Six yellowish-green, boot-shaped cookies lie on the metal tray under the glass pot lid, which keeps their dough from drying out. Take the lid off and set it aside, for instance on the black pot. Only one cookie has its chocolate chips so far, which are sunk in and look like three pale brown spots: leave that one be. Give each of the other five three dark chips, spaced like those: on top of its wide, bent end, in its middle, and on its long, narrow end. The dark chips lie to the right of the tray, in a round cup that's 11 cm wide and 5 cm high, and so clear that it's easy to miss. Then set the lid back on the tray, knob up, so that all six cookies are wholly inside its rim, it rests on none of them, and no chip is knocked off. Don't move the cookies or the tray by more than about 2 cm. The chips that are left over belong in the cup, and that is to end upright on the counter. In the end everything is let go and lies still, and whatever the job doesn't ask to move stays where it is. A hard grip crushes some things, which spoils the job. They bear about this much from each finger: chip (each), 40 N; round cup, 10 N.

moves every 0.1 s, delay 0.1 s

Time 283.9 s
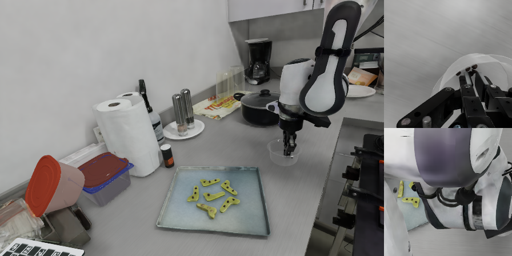C527 R576621400500600500474500404013e611457366

hold
hold
hold
R500500500500501500488
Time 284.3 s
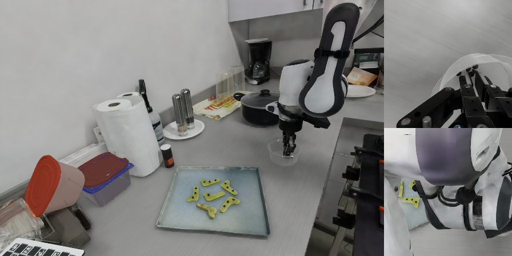C527 R576621400500600500474500404013e611458366

R500499500500501500488
R500499500500501500490
R500499499500500500494
R500499499500500500494
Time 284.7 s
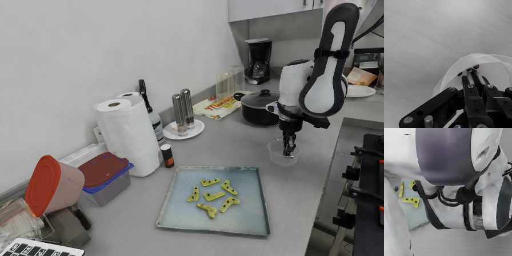C527 R576621400500600500473500404006e611457366

R500499499500500500494
R500497499
R500495499
R501477499
R501458499
R499437497
R500421494
R494430487499494499494
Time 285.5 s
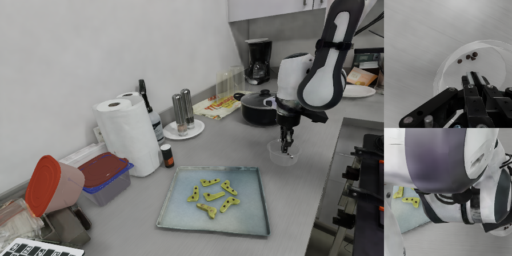C527 R572612402499600501473501404006e615452361

R488445480499486499494
R480468472498479499494
R474486469498476499494
R481495475497481498494
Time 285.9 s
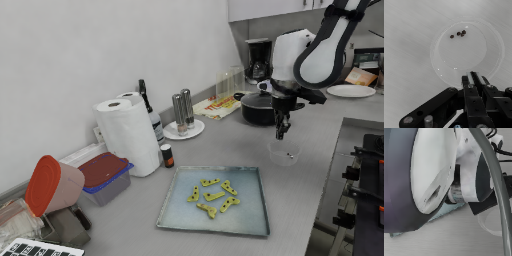C527 R565599397498600502488502401006e621445351

R478499477497481498494
R473501479498479498494
R476501484498482498494
R471502482498480498494
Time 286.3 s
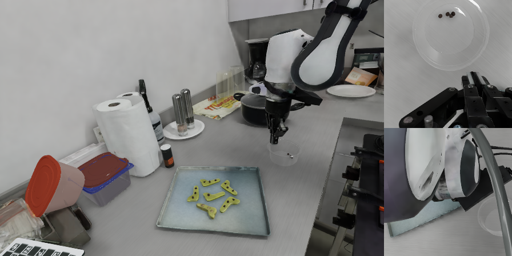C527 R558599391498600502503502400006e619445350

R468503481498477498494
R474503485498481498494
R471504483498480497494
R468505482499478497494
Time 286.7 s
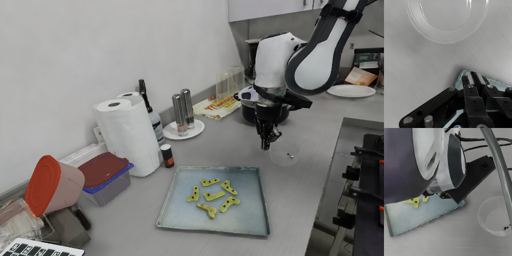C527 R549599385498600501520501402006e615447350

R474504486499481497494
R470505483499479498494
R468505482499477498494
R474504486499481497494
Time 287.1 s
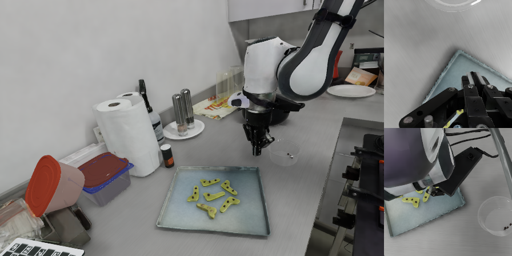C527 R539601379498600501540502408006e611450352

R470504484499480497494
R467505482499478497494
R473504486499481498494
R469505483499480498494
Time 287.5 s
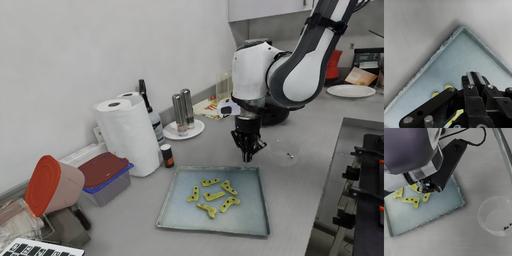C527 R529602373498600501556502417006e606453353

R467505483499478497494
R473504486499481497494
R469505484499480497494
R466505483499477497494
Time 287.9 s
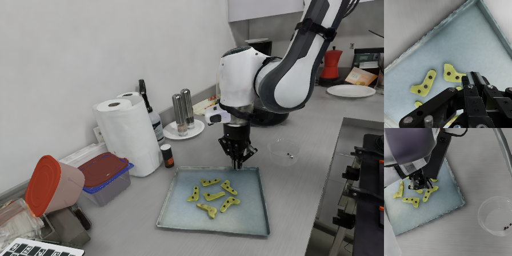C527 R521604368498600501569502428006e601456354

R472504486499481498494
R468505484499480498494
R466505483499478498494
R472504486499481497494
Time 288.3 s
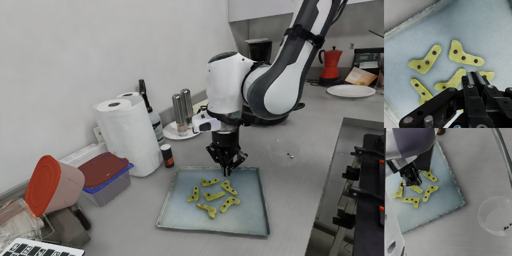C527 R513605363498600501580502440006e597459355

R472511486499481497494
R474516488499482497494
R478517490499484498494
R484520494499489498494
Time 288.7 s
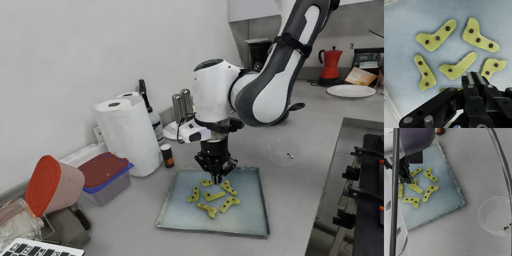C527 R505608359498600501589502454006e592464356

R491521498499493498494
R495519502500495498494
R497516504500496498494
R497513503500497499494
